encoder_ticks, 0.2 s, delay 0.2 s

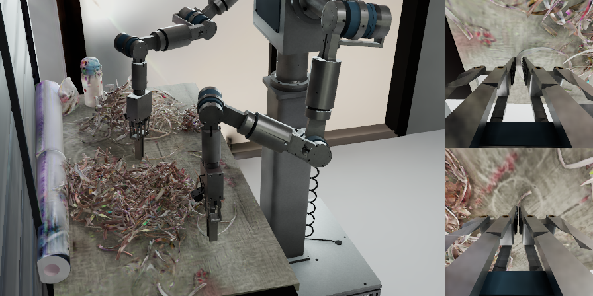R joints 150 -109 -108 -32 7 89 69, 496 -32 31, 8 5 -100, -67 -73 -9, 2. L joints -100 -79 99 -110 -13 117 -12, 384 463 61, 0 0 -100, -3 -100 0, 13. Torso joints 110. Base. Camera 715 1716 1109, -24 -82 -52, -96 28 0
3752,806,816,1678,2133,3056,2829,2,914,1145,3175,797,1895,3383,1909,13,110,0,0,2048

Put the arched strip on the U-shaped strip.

3752,806,816,1678,2132,3056,2829,20,927,1145,3172,766,1895,3396,1906,0,110,0,0,2048
